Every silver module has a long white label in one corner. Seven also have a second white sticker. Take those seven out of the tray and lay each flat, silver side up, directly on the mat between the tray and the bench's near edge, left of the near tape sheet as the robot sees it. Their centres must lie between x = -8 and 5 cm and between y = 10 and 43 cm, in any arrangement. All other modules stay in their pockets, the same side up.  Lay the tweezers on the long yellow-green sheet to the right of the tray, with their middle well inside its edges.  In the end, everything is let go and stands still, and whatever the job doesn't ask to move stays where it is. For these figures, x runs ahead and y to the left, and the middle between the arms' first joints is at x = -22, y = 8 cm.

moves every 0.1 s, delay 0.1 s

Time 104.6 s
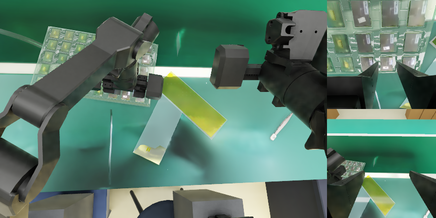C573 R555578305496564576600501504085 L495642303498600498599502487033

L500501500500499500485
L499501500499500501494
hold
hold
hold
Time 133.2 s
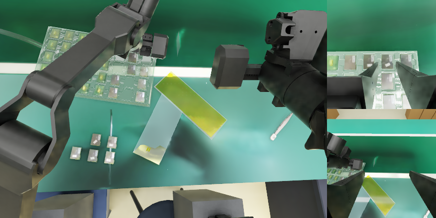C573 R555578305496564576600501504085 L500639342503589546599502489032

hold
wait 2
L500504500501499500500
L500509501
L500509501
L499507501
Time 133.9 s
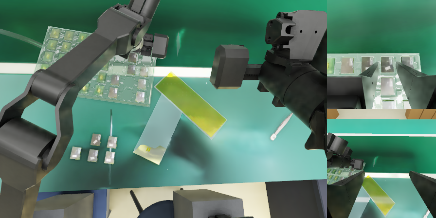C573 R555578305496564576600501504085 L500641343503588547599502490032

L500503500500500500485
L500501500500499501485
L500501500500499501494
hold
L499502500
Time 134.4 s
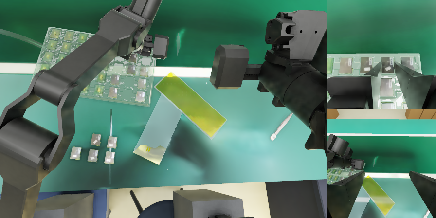C573 R555578305496564576600501504085 L500642343502588548599503490021

hold
L499491500500500500507
L499481500
L499484500
L501492500
hold
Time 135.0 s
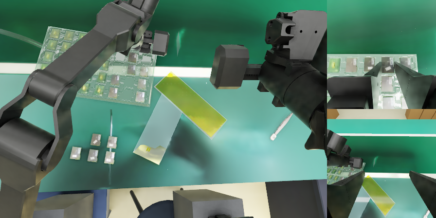C573 R555578305496564576600501504085 L500638343502588547599503490021

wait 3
L493499484
L485497468
L477499451
L472498443
L471498438
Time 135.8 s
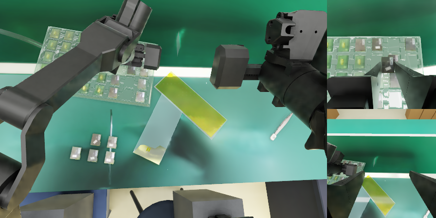C573 R555578305496564576600501504085 L493636329502588547599503490021

L471499438
L471500438
L471499439
L471500438
L471501438
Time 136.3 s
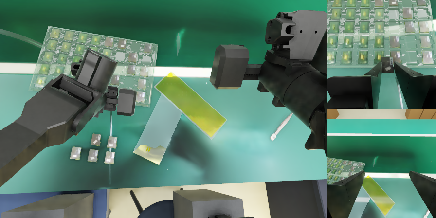C573 R555578305496564576600501504085 L477634295503588548599503490021

L472506440
L473510442
L482517462
L492522481
L498516495
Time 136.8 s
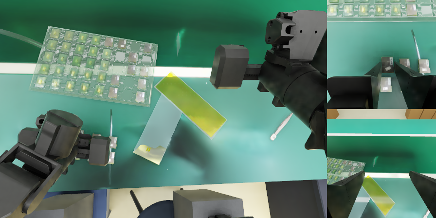C573 R555578305496564576600501504085 L466639273503588548599503490021

L499507499
L499502500
hold
hold
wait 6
L500500500500500500514
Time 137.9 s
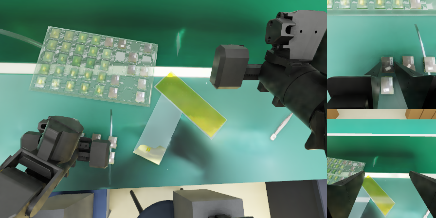C573 R555578305496564576600501504085 L466642272503587549599502490021

L500500500500500500513
L500496500500500500507
L500492500
L505482515
L510475530
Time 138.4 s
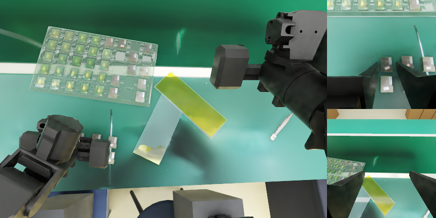C573 R555578305496564576600501504085 L466639273502588548600503491032

L516477548500500500500
L518486556
L520493561499500500500
L520495562
L520498562499500500500
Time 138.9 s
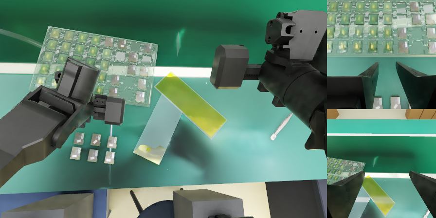C573 R555578305496564576600501504085 L475633298502588547600503491032

L521500561
L520501561499501499500
L520502561
L520504559
L519504557499500500500
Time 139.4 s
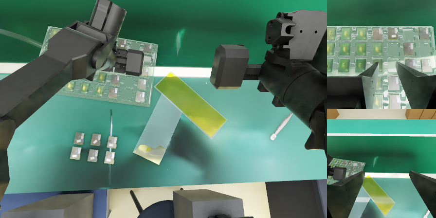C573 R555578305496564576600501504085 L486636331503589545600502490032

L514505542
L509503529
L505502513
L503500505
hold
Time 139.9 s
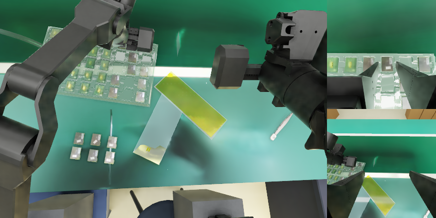C573 R555578305496564576600501504085 L490638344502590544600502490032

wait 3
L500504500501501500500
L501510501501502500500
L501510501
L500508500
L500503499500500500485
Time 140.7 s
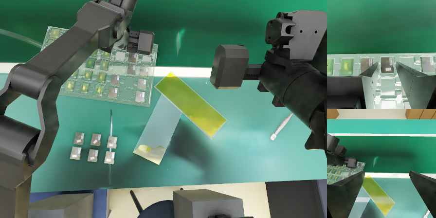C573 R555578305496564576600501504085 L490641344503590544599502489032

L500502499499500500485
L500501499499500500494
hold
hold
hold
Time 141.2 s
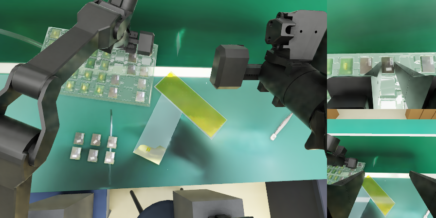C573 R555578305496564576600501504085 L490642344503590544599502488021

L500491500500500500507
L500481500
L500484500
L500493500
hold
hold
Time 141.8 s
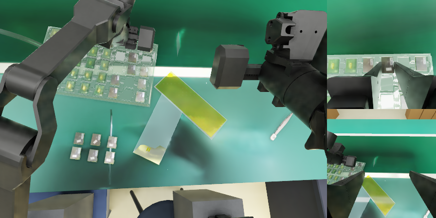C573 R555578305496564576600501504085 L491637344503590544599502488021

hold
hold
L493499484
L486499468
L480499453
L476497445
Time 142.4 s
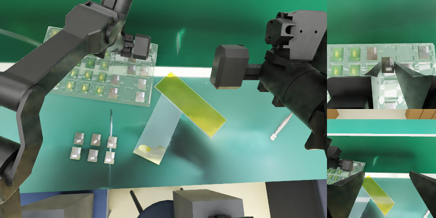C573 R555578305496564576600501504085 L487637336503590544599502489021

L474498439
L473499439
L473500440
L474500440
L474500440
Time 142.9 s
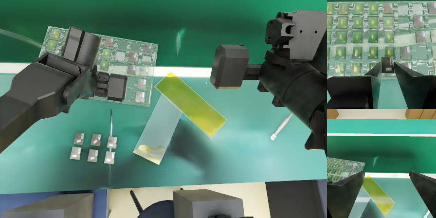C573 R555578305496564576600501504085 L472634303503589545599502489021

L475500439
L474501440
L474502440
L474506442
L476509444
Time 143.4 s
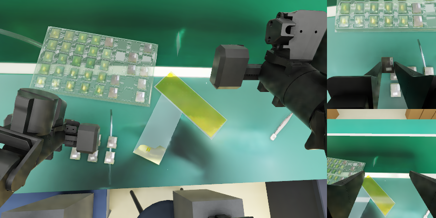C573 R555578305496564576600501504085 L458634273504589545599502489021

L485517464
L493522482
L498515495
L500508499
L501502501
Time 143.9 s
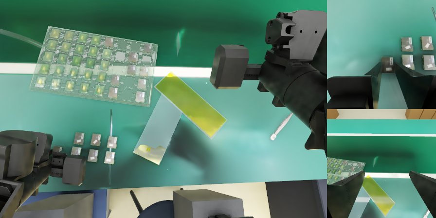C573 R555578305496564576600501504085 L453641263504589545599501489021

hold
hold
hold
R514510495494505502460 L500499500500500500514
R527519490489509504460 L500499500500500500513
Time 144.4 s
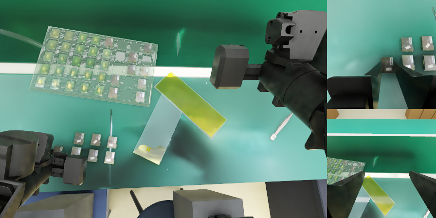C573 R556579305497565576600501502078 L454641263504589545599501489024

R544531485482515506469 L499496501500500500507
R553538481478519508490 L500492501
R556543479476521509508 L495472502495500501500
R555544479476520509500 L490455504489500501500
R553546480476520509500 L476451511487500501500
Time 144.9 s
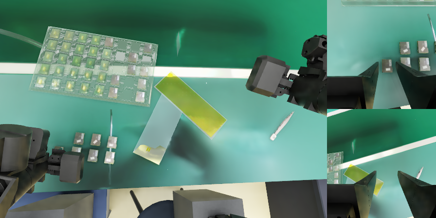C573 R579595296507587549595509471039 L452634264503591542599502489032

R552546481477520508500 L464461514486500501500
R549549482477520508500 L467475515490501501500
R547552482476520508500 L476486511494501501500
R539553485480517507500 L488495505497500500500
R530552488484513506500 L496498502
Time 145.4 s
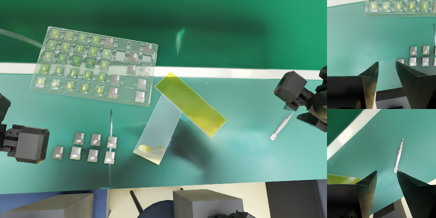C573 R603620286503600508578503438037 L439620270502597525599501488032

R517541493491507503500
R509530497497503501500
R502515500
R500505500
hold
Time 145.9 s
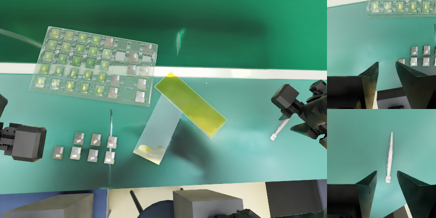C573 R610635283499600497572498431037 L439620270502597525599501488032

hold
hold
hold
R506507501501501500489
R510515502501502500489
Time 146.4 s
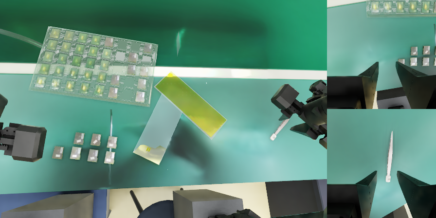C573 R610636283500600497572498431031 L439620270502597524599501488032

R509519500500502500495
R504519499499501500506
R501514499
R500510499
R499505499500500501483
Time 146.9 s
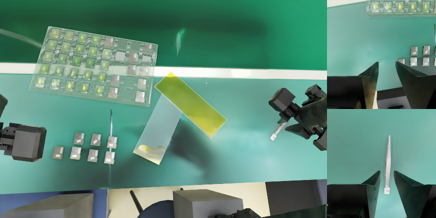C573 R612643284499600498571499429025 L439620270502597524599501488032

R499502499500500501482
R499501499500500501494
hold
hold
hold
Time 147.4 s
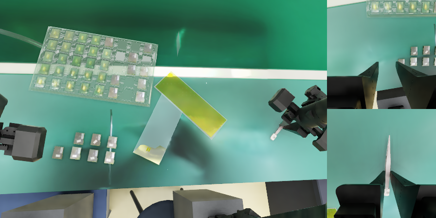C573 R613644283499600498570499429008 L439620270502597524599501488032

R500497499
R500492500
R500484500
R500478501
R501484501
R500494500
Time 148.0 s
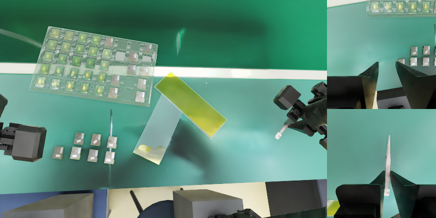C573 R613637283499600498570499429008 L439620270502597524599501488032

hold
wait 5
R487500503500492500500
R474499506500483499500
R455498510500471500500
R444497512500463500500
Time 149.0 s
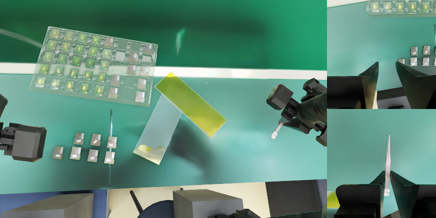C573 R603636286499600498584499445008 L439620270502597524599501488032

R438498513500459500500
R439498513500460499500
R438499513500460500500
R438499513500460500500
R438501513500459500500
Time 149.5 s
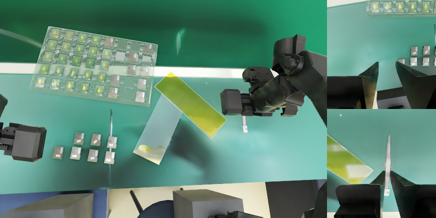C573 R576635292500600498600500507008 L439620270502597524599501488032

R439502513500460500500
R443505512500465500500
R447508512500471499500
R466515507500484500500
R483518505500495500500
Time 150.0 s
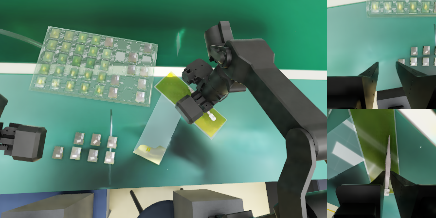C573 R548638298500600498579501562008 L439620270502597524599501488032

R496515501
R498507500
R500503500
hold
hold
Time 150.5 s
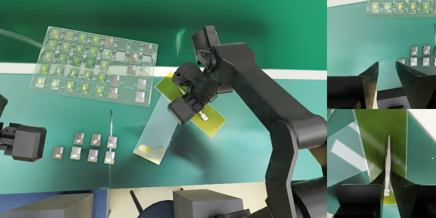C573 R545642299500600497578501563008 L439620270502597524599501488032

hold
hold
R499500500500500500518
R499499500500500500518
R500496500500500500511
R500492500
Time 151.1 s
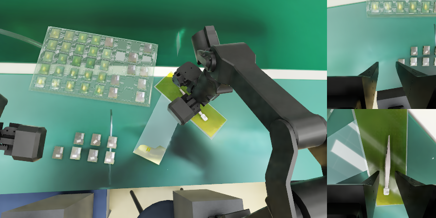C573 R545642299500600497578501563027 L439620270502597524599501488032

R506473499505500504500
R512454498510500508500
R528453495513500510500
R540461491513500510500
R538476490509500508500
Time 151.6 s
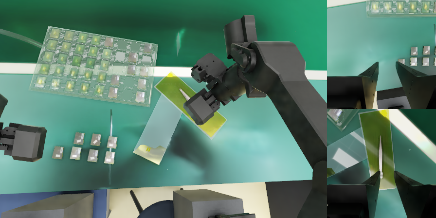C573 R553626297490599510578501563025 L439620270502597524599501488032

R528486493506500505500
R513496496
R504499499
hold
hold
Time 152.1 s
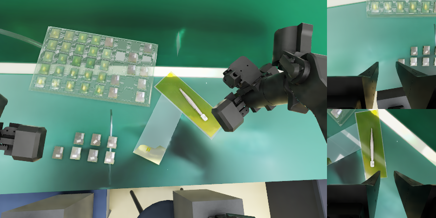C573 R562621295484597517578502563025 L439620270502597524599501488032

hold
hold
hold
hold
hold
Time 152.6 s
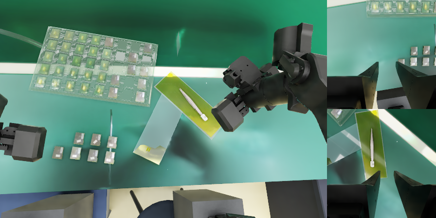C573 R562621295484597518578502563025 L439620270502597524599501488032

hold
hold
hold
hold
hold
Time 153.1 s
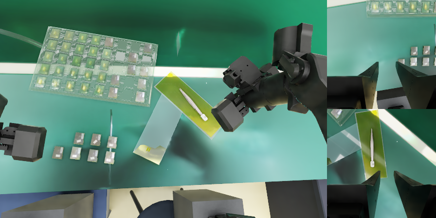C573 R562621295484597518578502563025 L439620270502597524599501488032

hold
hold
hold
hold
hold
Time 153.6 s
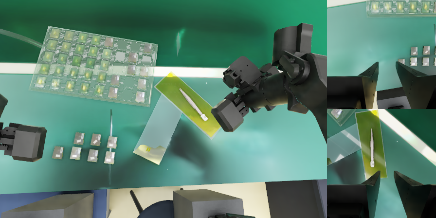C573 R562621295484597518578502563025 L439620270502597524599501488032

done
